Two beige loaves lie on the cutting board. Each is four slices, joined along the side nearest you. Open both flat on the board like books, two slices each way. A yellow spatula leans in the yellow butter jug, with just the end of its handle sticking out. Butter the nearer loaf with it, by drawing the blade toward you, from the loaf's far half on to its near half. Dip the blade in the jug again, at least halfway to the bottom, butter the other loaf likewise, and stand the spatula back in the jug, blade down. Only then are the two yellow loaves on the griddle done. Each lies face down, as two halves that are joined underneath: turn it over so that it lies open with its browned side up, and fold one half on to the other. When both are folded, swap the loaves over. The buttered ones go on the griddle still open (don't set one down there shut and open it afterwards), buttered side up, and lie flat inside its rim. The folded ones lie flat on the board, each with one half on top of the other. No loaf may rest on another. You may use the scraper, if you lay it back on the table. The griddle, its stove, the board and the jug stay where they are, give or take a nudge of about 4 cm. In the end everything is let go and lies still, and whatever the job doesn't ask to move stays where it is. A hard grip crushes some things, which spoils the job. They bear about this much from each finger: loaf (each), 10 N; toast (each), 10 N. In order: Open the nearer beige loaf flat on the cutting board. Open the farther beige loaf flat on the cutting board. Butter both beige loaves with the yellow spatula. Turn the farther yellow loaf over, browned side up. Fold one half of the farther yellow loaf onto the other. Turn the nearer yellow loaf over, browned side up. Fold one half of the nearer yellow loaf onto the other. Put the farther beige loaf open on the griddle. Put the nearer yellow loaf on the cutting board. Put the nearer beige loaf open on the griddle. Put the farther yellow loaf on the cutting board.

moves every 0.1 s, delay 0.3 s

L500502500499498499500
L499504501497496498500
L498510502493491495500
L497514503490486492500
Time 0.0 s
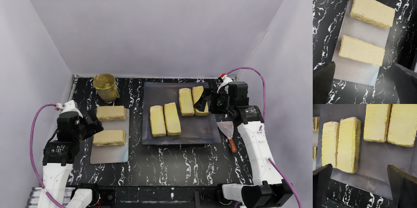C558 R559678363464563569592538513088 L432685340491563577591474532089

L495515504488482490500
L495512504488480490500
L494508504489478490500
L494508504489477490500
L493509503489477490500
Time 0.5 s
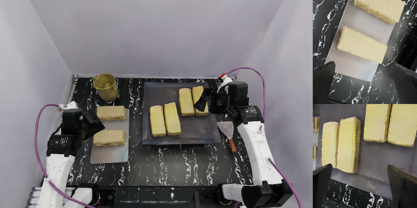C558 R559678363464563569592538513088 L432693341489575565584472547089

L493510503488476490500
L491510503488476490500
L492510503487476490500
L493511502487477489500
L495511502487477489500
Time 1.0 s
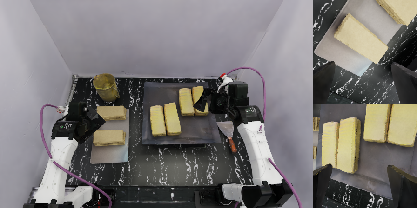C558 R559678363464563569592538513088 L432700343486587548566473570089

L496511502487478488500
L498511502487478488500
L498511501486478488500
L499512501486478488500
L499512500486478488500
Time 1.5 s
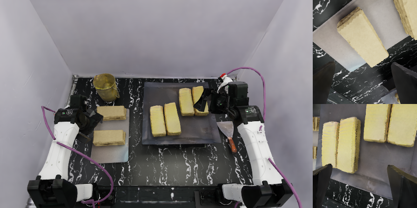C558 R559678363464563569592538513088 L430707345487595527543480588089

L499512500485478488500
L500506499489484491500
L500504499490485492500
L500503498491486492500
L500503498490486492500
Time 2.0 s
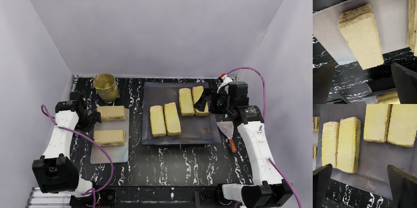C558 R559678363464563569592538513088 L429714346495599510520491598089

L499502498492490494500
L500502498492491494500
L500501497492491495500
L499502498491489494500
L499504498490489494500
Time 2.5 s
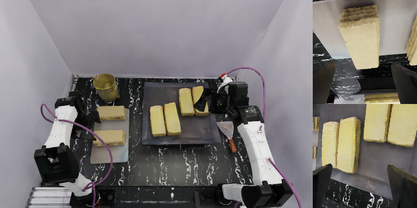C558 R559678363464563569592538513088 L429718347503600500505499600089

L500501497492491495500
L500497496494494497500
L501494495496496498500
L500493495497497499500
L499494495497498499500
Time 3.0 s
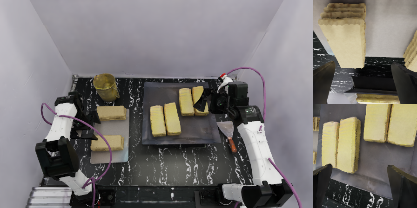C558 R559678363464563569592538513088 L428721348508599494496506600089

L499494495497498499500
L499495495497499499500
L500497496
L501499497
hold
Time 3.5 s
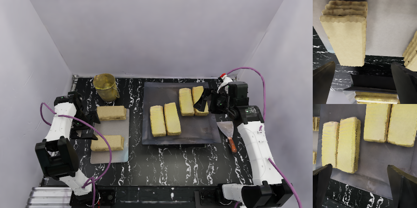C558 R559678363464563569592538513088 L428719348510599493494507600089

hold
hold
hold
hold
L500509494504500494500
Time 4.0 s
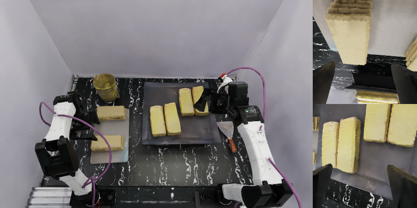C558 R559678363464563569592538513088 L428719347510599491494510599089

L500518487506501487500
L499527480508502482500
L501526478511504480500
L503517487514506484495
L505510493514507488495
L505511500512507493500
L505516501510506496500
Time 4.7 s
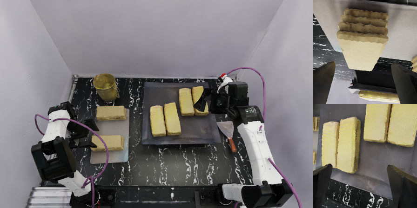C558 R559678363464563569592538513088 L427728339529595492491511599088

L504520500507504498500
L503522499506503499500
L502520500505503500500
L501519500504503500500
L501516499503503500500
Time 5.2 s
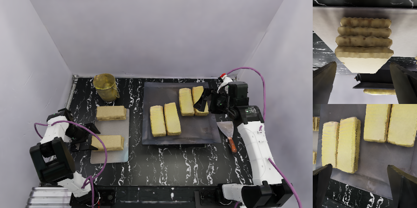C558 R559678363464563569592538513088 L428733339534594498494504600085

L502514498502503499500
L503511496501502499495
L503508496501502499495
L503507495501502499495
L503506495501502499495
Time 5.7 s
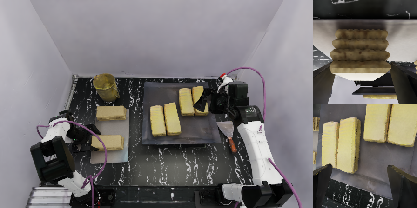C558 R559678363464563569592538513088 L427737340533594501495501600084

L503506495501502499495
L502505496501502499495
L501502498501502499495
L500500500501501500495
L500499500500501500495
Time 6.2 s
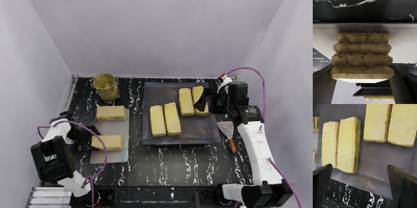C558 R559678363464563569592538513088 L428739339534594500495501600076

L501500499500500500495
L501500499500500500495
L501500499500500500495
L501498500503500500508
L501497502506501500500
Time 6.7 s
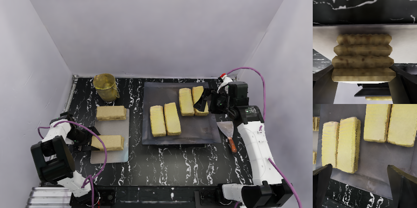C558 R559678363464563569592538513088 L428739339534594501496500600070

L501493504513501500500
L501489507519501501500
L501486510525501501500
L501484514529501501500
L500482517532502501500
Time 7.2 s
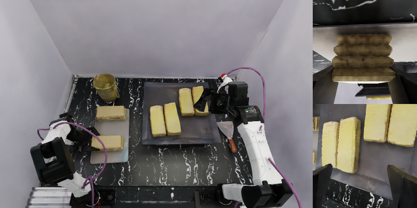C558 R559678363464563569592538513088 L428739338534594507496494600070

L500481519533502500500
L500482520534503500500
L501481521534503500500
L500481523536503500500
L500481524537503501500
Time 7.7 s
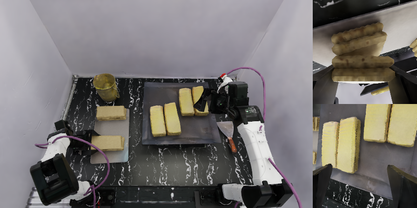C558 R559678363464563569592538513088 L428736338533589531497468595070

L498482523538503501500
L497482522538503503500
L496483519536502504500
L494484516534502505500
L493485513531501505500
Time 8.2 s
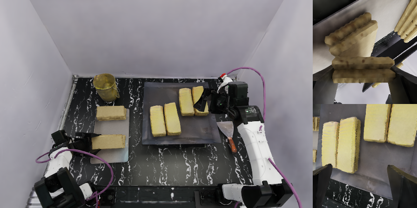C558 R559678363464563569592538513088 L430733340537570561495436577070

L492486511528500505500
L492487511525499505500
L492488510522498506500
L491489510519498505500
L491490509516498505500
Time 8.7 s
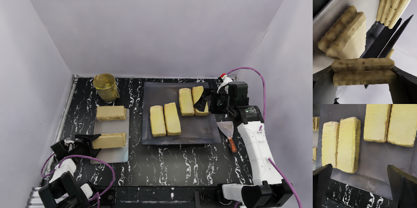C558 R559678363464563569592538513088 L431731341538550578495417555071

L491491509513498504500
L491492508510497504500
L491492508507497503500
L491493507506497503500
L491493507505497503500
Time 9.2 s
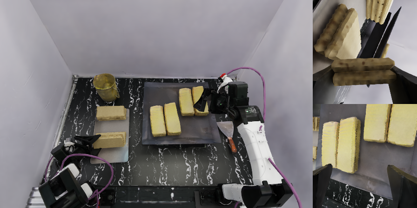C558 R559678363464563569592538513088 L431730341538536585497408540071

L492493507504497503500
L493493506504498503500
L495494505503499502500
L496495504503499502500
L498496503
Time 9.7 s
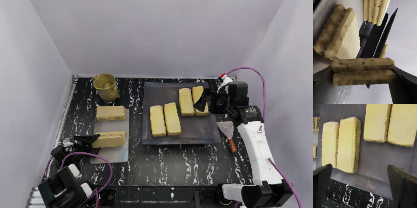C558 R559678363464563569592538513088 L430730342536534587497407538071

L499497502
hold
hold
hold
L501499500499501499518
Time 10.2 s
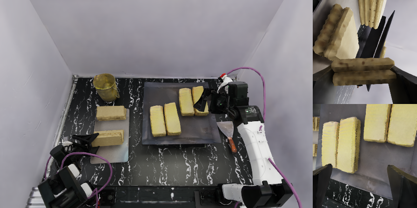C558 R559678363464563569592538513088 L429728343534532588499406535071

L501499500499501499518
L501499500500501499514
hold
hold
hold
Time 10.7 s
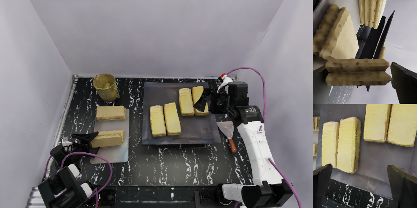C558 R559678363464563569592538513088 L429728343534532588498406535088

L501500500
L501501499
L501504497499502500500
L501506495
L501509489497502499500
L502512483495503499500
